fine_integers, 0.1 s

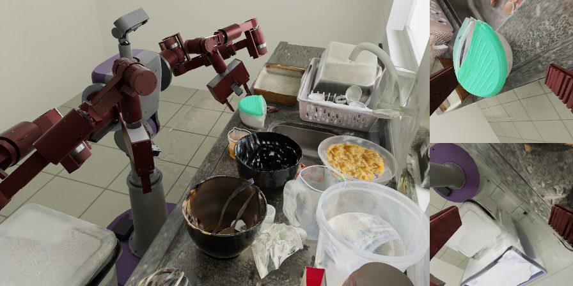R 281 -416 388, 2 -1 -100, 67 -74 2, 92. L 363 232 312, 34 37 -87, -50 -71 -49, 92. Camera 699 -1010 975, -28 78 -56, 94 34 0
28140,-41586,38762,29094,11302,192,9200,36268,23171,31167,-25228,8235,-2914,9198

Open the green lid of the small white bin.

28133,-41596,38740,29084,11311,207,9200,35277,22529,27915,-24452,7601,-2436,9198
